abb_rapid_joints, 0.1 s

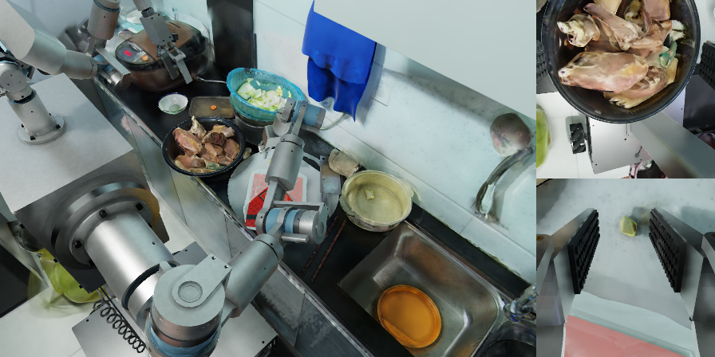R joints 162 -105 -122 -35 40 82 -30, 571 74 62, 20 38 -90, 88 -47 0, 34. L joints -137 -67 100 -113 -68 131 -50, 444 365 268, 12 -35 -93, -2 -94 35, 92. Camera -21 -562 979, 43 47 -77, 74 -67 1
T_ROB_R: MoveAbsJ [162.1,-104.9,-122.1,-34.7,39.7,81.9,-30.2], vmax, fine, tool0;
T_ROB_R: g_MoveTo 34.3;
T_ROB_L: MoveAbsJ [-137.3,-66.8,99.6,-113.3,-67.8,131.3,-49.8], vmax, fine, tool0;
T_ROB_L: g_MoveTo 92.0;

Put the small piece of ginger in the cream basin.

T_ROB_R: MoveAbsJ [161.9,-105.1,-122.4,-34.4,39.3,81.1,-29.3], vmax, fine, tool0;
T_ROB_R: g_MoveTo 36.1;
